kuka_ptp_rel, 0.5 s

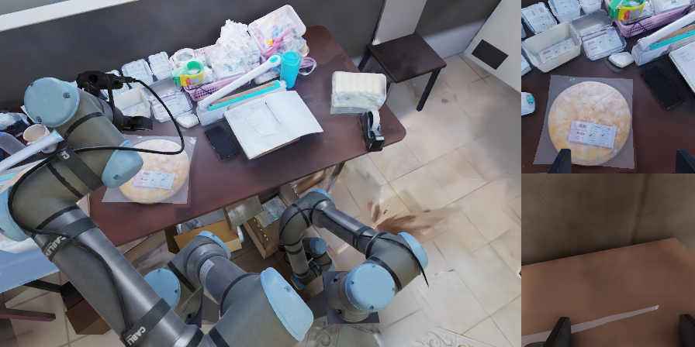R joints -57 -218 -78 58 103 -173, 351 -134 -610, 27 46 -84, -54 80 27, 88. L joints -46 -53 -109 -85 71 41, 375 339 444, 51 1 -86, 0 -100 -1, 87. Camera -105 16 1074, 47 -1 -88, -3 -100 0

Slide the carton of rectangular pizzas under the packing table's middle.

R: PTP_REL {A1 2.57, A2 0.97, A3 0.11, A4 -0.49, A5 -2.64, A6 3.72}
R: GRIP(87.5)
L: GRIP(87.4)
